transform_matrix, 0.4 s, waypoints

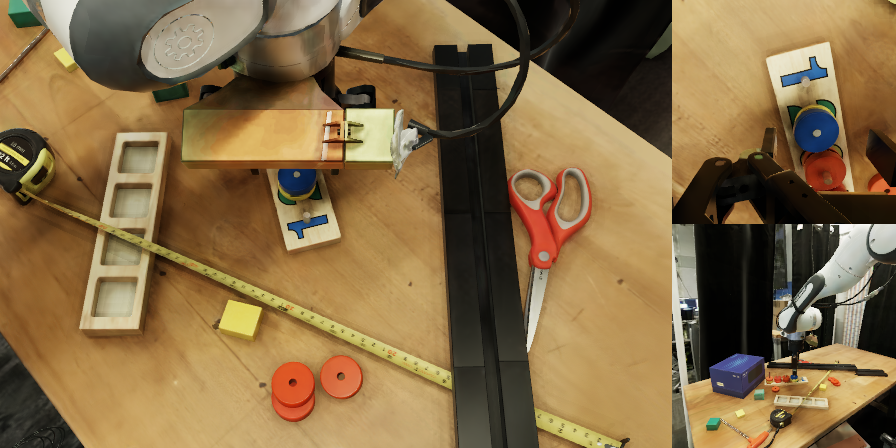R 633 -101 62, 0 1 -100, -61 79 1, 64. Camera 406 -336 568, 35 29 -89, 61 -79 -2
matrix: -0.794 -0.607 -0.003 0.633 -0.607 0.794 0.006 -0.101 -0.002 0.007 -1.000 0.062; gripper: 0.064

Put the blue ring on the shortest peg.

matrix: -0.799 -0.601 -0.004 0.637 -0.601 0.799 0.001 -0.097 0.003 0.003 -1.000 0.038
